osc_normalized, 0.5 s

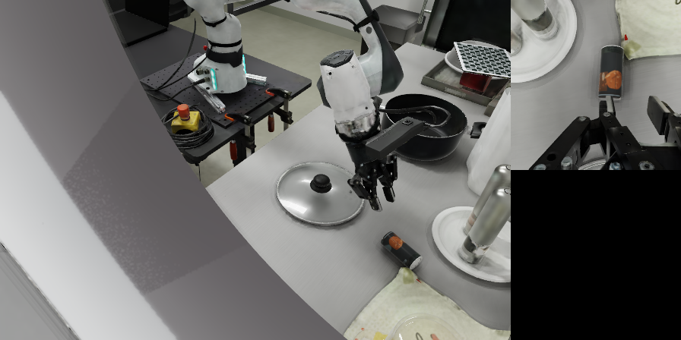R 713 -232 140, 53 -4 -84, -22 -97 -9, 36. Camera 891 -884 783, -49 57 -67, 76 65 0

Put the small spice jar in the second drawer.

[0.142, 0.034, -0.115, -0.060, -0.045, -0.040, -0.59]
